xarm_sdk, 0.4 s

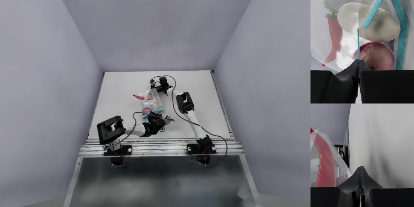R 448 94 43, -20 97 -15, 25 -10 -96, 0. L 263 52 89, 92 -12 -38, -40 -17 -90, 1. Camera -152 13 951, 50 1 -87, -1 -100 -2
right.set_servo_cartesian([448.0, 94.3, 43.2, -98.8, -13.0, 13.7])
right.set_gripper_position(0)
left.set_servo_cartesian([262.6, 52.0, 89.5, -113.0, -11.9, -92.5])
left.set_gripper_position(13)

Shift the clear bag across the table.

right.set_servo_cartesian([448.0, 94.3, 43.2, -98.8, -13.1, 13.7])
left.set_servo_cartesian([261.2, 52.4, 91.0, -114.2, -11.9, -92.3])
left.set_gripper_position(0)
